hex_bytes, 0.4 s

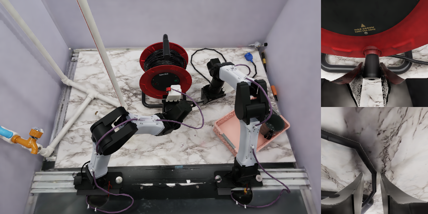R 242 944 559, 2 100 -1, 30 -1 -95, 27. L 49 872 513, -6 30 95, 100 2 6, 27. Camera 958, 1 88 48, 100 -1 0

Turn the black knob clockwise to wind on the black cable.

7FA8017FC800800800AE88088037F7800800800FFF
